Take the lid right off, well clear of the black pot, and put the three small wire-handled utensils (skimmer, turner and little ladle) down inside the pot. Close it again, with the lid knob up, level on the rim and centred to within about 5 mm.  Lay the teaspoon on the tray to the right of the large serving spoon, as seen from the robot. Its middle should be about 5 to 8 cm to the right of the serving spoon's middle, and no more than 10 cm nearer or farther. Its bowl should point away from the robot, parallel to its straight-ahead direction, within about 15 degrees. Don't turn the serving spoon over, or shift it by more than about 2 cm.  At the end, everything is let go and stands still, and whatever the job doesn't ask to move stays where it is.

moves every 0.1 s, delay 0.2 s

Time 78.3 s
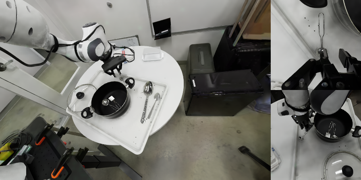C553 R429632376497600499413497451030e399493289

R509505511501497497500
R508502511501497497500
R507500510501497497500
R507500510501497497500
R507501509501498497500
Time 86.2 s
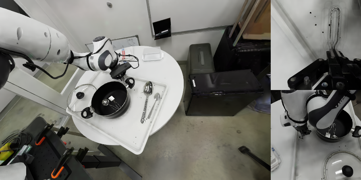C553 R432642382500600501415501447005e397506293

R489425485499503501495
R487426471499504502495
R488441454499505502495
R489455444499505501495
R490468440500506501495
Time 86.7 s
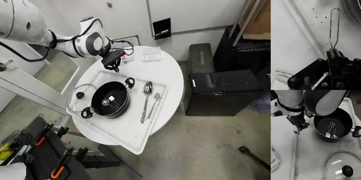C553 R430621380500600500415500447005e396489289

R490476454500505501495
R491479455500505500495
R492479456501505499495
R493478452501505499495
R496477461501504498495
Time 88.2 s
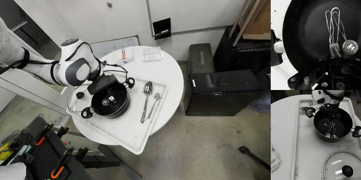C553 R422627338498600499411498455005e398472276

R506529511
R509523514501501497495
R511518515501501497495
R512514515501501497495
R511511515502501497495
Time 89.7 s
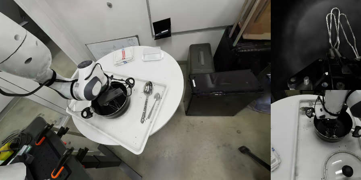C553 R421649337498600499411498455005e401488284

R507499511
R506498509
R503498506
R501498503
R499498501
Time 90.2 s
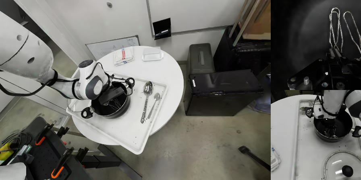C553 R423649339499600500411499455005e402489285

R498498500
R498498500
R499498499
R499498499
R500498499
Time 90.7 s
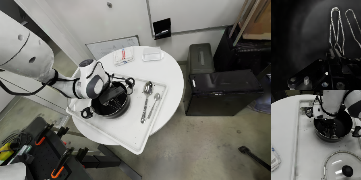C553 R423649340499600500411499455005e402489285

R500498499
R500498499
R500498499
R500498499
R500498499500500500514
R500498499500500500511
R500498499500500500510
R500498499
R500498499
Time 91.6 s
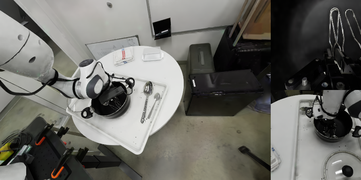C553 R423649340499600500411499455017e402489285

R500498499
R500498499
R500498499
R500498499
R500498499
R499499498
R499499498
R499486498
R500472499
R500450499
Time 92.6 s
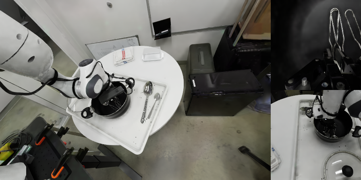C553 R423648340499600500411499455015e401487284

R500433499
R499422497
R497417495
R483432495
R469449496501499502500
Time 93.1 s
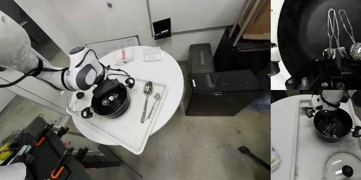C553 R424628341500600500410500456015e398474278

R458465498501499503500
R450481501501500504500
R449490503501501504500
R450495506502502503500
R464497507502502502500
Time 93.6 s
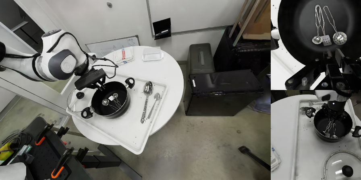C553 R411614341498600500411498454015e391461272

R464497510503502502540
R462496512504502502540
R456496513504502503540
R465496512504502502538
R463496512504502502529
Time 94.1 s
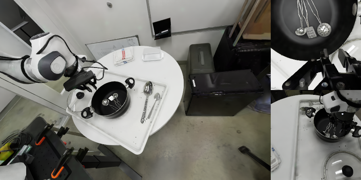C553 R395614342495600500411496454036e387459274

R462496513504503502520
R456496514504503503511
R465496513503502502500
R464496513503502502500
R462496514504502502500
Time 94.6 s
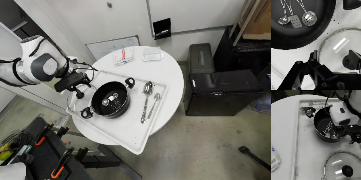C553 R380614344493600501412494454066e383458277

R456496514504503503500
R465497513504503502500
R466500513503503502500
R470502513503502502500
R472504513503502502500
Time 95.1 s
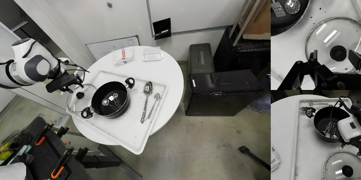C553 R367614346491600502412493454066e378458280

R474505513504503502500
R478507513504503502500
R486507512503503502500
R489508512503502502500
R491509512503502502500
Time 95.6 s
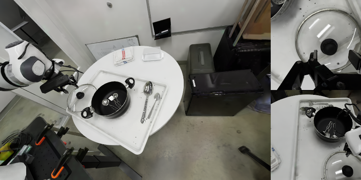C553 R357614347490599503412492454066e375458282

R491511512503503502500
R490512512503503502500
R490512512502503502500
R490512513502502502500
R493510514503502502500
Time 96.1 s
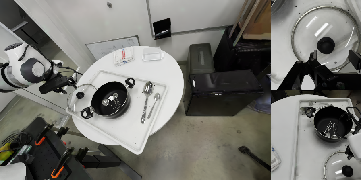C553 R354616347489599504412492454066e374459284

R496509515503502501500
R498508515503502501500
R499507514503502501500
R499506515503502501500
R499506514503502501500
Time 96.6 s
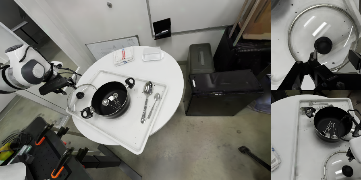C553 R353617347488599504412491454066e373460285

R499506512
R499506509
R499504506
R500502503
hold
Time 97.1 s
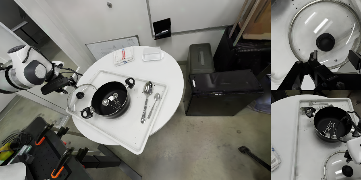C553 R352618351488599506411492455066e373461287

R501498499
R501498499
R501498498
R501498498
R501498498
R501498498
R501498498
R501498498
R500509500
R499521502
R497531503
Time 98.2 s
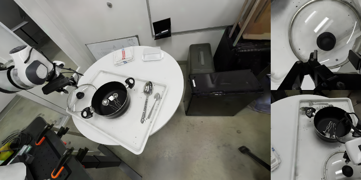C553 R353619351488599507411492455066e373463288

R494537504
R492537506
R493534507
R495529508
R496521507
